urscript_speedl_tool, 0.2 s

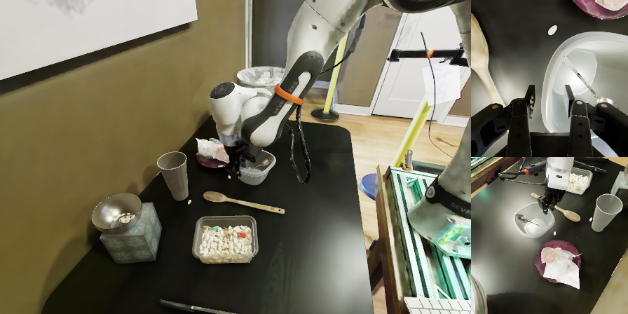R 1 550 654, 13 97 20, 47 -24 85, 40. Camera 641, -2 60 80, 100 4 0

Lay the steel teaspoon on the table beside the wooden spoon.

speedl(in_tool([0.002, 0.080, -0.041, 0.08, -0.16, -0.65]), a=5)
rq_move(142)
